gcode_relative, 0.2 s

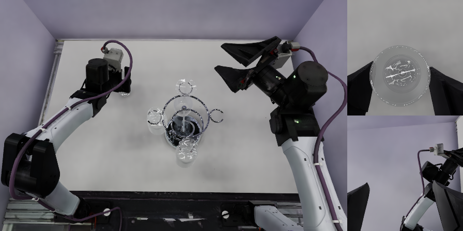R 394 -158 398, 76 65 -2, -2 0 -100, 86. L 504 192 104, 80 -19 -57, -23 -97 0, 68. Camera 71 -37 850, 35 2 -94, 2 -100 -1

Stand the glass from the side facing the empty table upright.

T1 G91 G1 X0.0 Y0.0 Z0.0 A0.0 B0.0 C0.0 S86.1
T2 G91 G1 X-0.3 Y0.8 Z-0.3 A-0.3 B-0.2 C0.1 S86.4
